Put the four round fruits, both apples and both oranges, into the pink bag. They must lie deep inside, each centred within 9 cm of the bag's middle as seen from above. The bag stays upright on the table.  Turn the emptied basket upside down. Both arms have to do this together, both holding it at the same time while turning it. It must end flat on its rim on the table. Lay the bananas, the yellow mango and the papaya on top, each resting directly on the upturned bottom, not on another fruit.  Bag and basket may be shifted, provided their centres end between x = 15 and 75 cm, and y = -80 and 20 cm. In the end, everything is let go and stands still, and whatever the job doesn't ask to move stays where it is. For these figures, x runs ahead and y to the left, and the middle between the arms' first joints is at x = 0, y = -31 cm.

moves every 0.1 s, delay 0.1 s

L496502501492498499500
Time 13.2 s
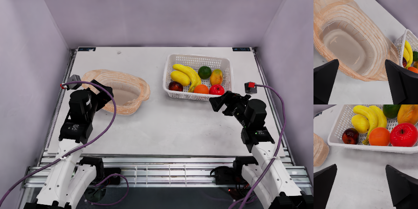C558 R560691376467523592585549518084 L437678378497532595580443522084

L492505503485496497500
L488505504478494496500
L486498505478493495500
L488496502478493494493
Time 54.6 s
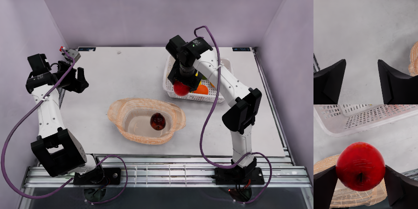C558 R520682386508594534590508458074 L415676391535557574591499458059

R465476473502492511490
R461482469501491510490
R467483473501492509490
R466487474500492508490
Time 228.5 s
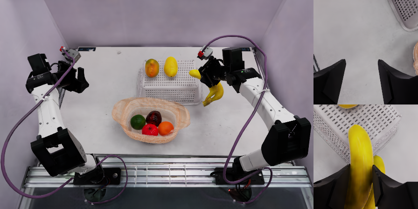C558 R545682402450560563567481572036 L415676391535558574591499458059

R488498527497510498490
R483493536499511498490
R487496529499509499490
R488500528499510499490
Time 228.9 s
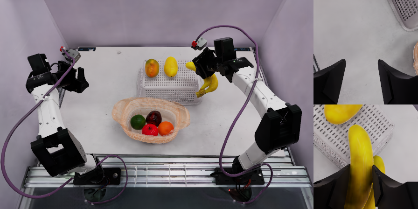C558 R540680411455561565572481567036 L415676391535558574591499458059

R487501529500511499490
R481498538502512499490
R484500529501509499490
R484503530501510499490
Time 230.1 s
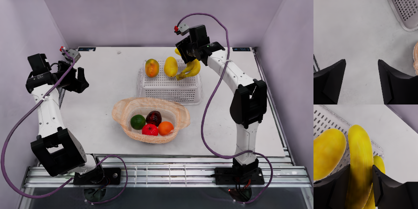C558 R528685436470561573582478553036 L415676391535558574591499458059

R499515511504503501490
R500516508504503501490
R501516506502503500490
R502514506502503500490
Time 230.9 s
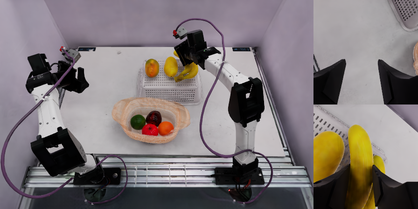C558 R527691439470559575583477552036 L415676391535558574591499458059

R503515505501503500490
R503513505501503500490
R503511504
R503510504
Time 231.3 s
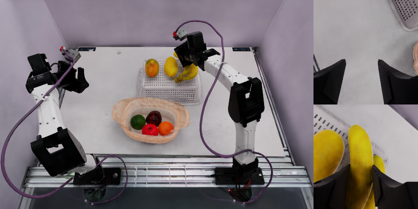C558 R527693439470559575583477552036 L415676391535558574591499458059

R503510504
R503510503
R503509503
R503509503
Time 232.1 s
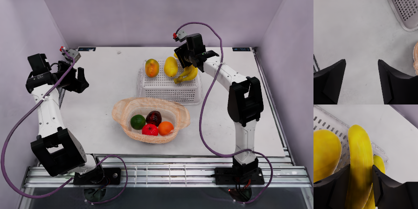C558 R527696440471559576584477550036 L415676391535558574591499458059

hold
hold
hold
R500499499500499500514
R500499499500499500514
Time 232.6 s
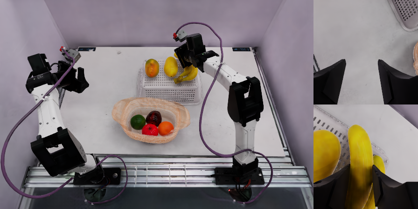C558 R528696440472559576584477549036 L415676391535558574591499458059

R500499499500499500513
hold
hold
hold
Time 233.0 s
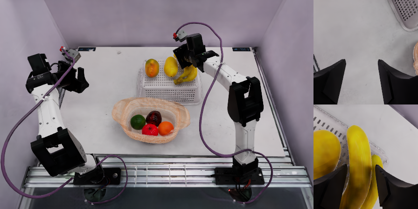C558 R528696440472559576584477549048 L415676391535558574591499458059

hold
R499492499
R498485498
R495474497
R493462496
R494450487
R497447477
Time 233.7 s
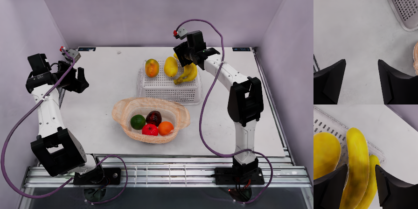C558 R528690440472558576584477549048 L415676391535558574591499458059

R505458462
R509458453
R510459454
R513467452
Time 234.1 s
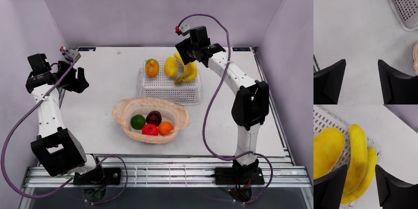C558 R530681433472559575584477550048 L415676391535558574591499458059

R514478454
R514489456
R514490456
R514488459
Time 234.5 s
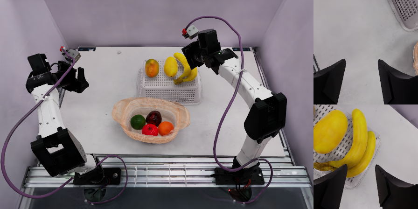C558 R535675420472559576584477549048 L415676391535558574591499458059

R514488461
R510488469
R508490475
R507495478
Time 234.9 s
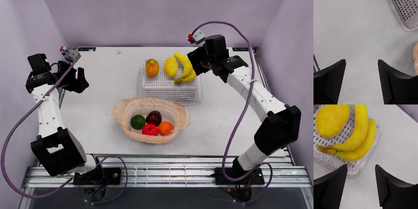C558 R539672410471557577584476549048 L415676391535558574591499458059

R507499479
R507498480
R505496482
R504495484
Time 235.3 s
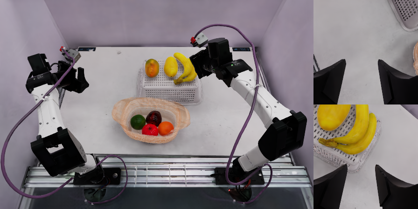C558 R541672406472558576584476549048 L415676391535558574591499458059

R504496484
R504497484
R504498485
R503498488
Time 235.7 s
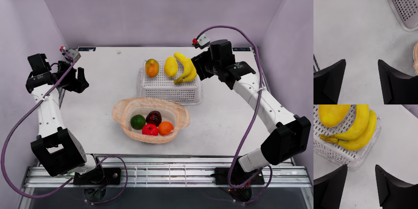C558 R543671403471557577584476549048 L415676391535558574591499458059

R502498491
R501499493
R501499493
R501499493
R501499493
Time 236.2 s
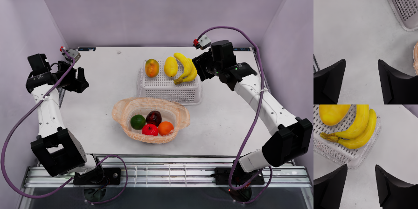C558 R543671402471557577584476549048 L415676391535558574591499458059

R501499494
R500499496
R500499498
hold
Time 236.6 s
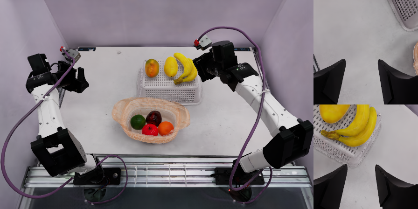C558 R544671401472558576584476549048 L415676391535558574591499458059

hold
hold
hold
hold
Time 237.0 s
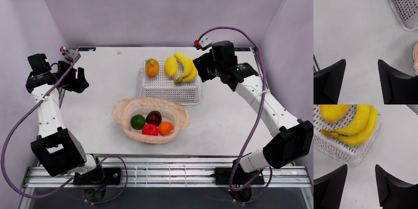C558 R544671400472558576584476549048 L415676391535558574591499458059

hold
hold
hold
hold
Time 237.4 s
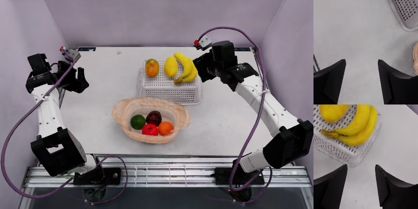C558 R544671400472558576584476549048 L415676391535558574591499458059

hold
hold
hold
hold
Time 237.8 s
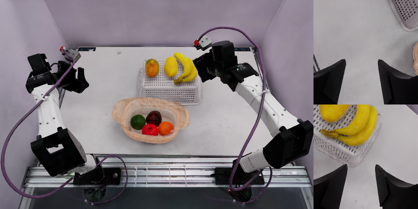C558 R544671400472558576584476549048 L415676391535558574591499458059

hold
hold
hold
hold
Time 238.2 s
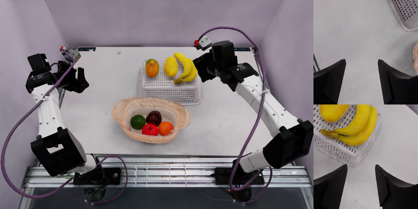C558 R544671400472558576584476549048 L415676391535558574591499458059

done
